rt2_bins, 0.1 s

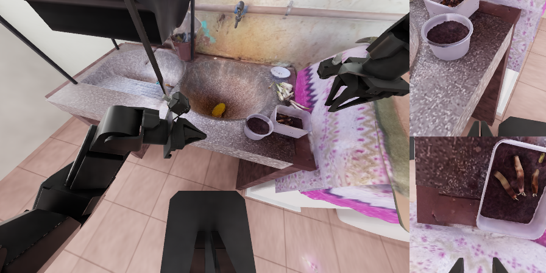R 437 -310 180, 1 1 -100, 99 -13 0, 20. L 367 32 139, 16 -87 -47, -99 -17 -1, 1. Base. Camera 217 26 398, 50 0 -87, 0 -100 0

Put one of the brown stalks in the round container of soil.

0 128 128 128 128 128 128 204 128 128 128 128 128 128 251 132 128 128
